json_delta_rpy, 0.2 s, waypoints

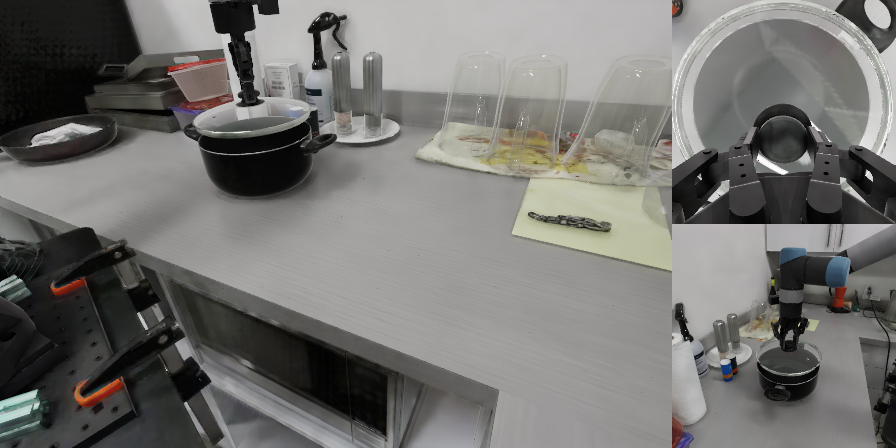R 577 63 194, 0 0 -100, -68 -73 0, 42. Camera 4 -466 352, 72 43 -54, 48 -88 -7

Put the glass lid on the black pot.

{"arm": {"position": {"x": 0.0, "y": 0.2, "z": -2.9}, "rotation": {"roll": 0.1, "pitch": 0.2, "yaw": 0.0}, "grip": 0.02}}
